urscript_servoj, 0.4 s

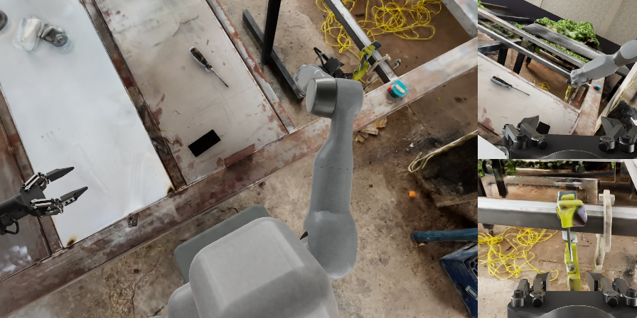R joints 47 56 -160 67 -153 25 29, 506 -754 -38, 14 -80 -59, -99 -16 -1, 51. L joints 74 28 -38 -93 -103 20 72, 425 218 348, 14 -94 -32, -88 -26 40, 88. Camera 87 -35 1103, 25 -14 -96, -48 -88 0
servoj([0.8198, 0.9795, -2.7855, 1.1740, -2.6693, 0.4377, 0.5148]) # right
rq_move(108) # right
servoj([1.2840, 0.4925, -0.6696, -1.6195, -1.8031, 0.3570, 1.2589]) # left
rq_move(3) # left

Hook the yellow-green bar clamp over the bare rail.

servoj([0.8224, 0.9726, -2.7719, 1.1826, -2.6850, 0.4370, 0.5230]) # right
rq_move(106) # right
rq_move(0) # left
